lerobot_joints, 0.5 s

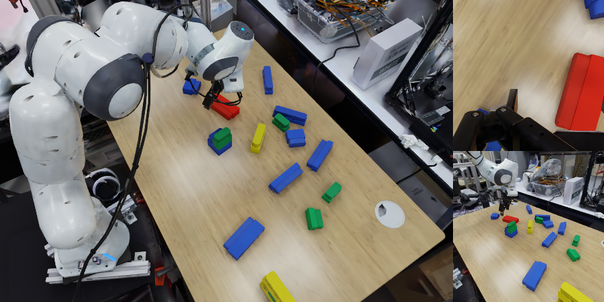R joints 8 17 22 -119 15 131 67, 468 322 111, -20 23 -95, 75 67 0, 88. Camera 244 -407 978, 19 50 -85, 94 -35 0
{"j1.pos": 8.1, "j2.pos": 16.8, "j3.pos": 21.6, "j4.pos": -119.1, "j5.pos": 14.6, "j6.pos": 131.1, "j7.pos": 66.7, "grip.pos": 100}

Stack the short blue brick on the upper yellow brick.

{"j1.pos": 10.7, "j2.pos": 29.6, "j3.pos": 24.9, "j4.pos": -103.5, "j5.pos": 15.9, "j6.pos": 124.0, "j7.pos": 65.9, "grip.pos": 100}
